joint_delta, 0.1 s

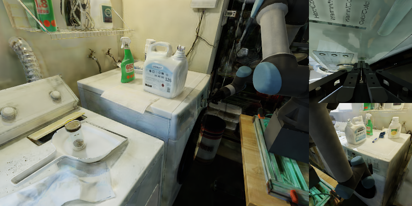R joints -259 -38 117 -101 -41 -73, 373 -234 27, 62 74 -25, -16 -19 -97, 1. Camera 331 713 484, 36 -79 -49, -90 -43 3

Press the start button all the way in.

R497496499500495500499
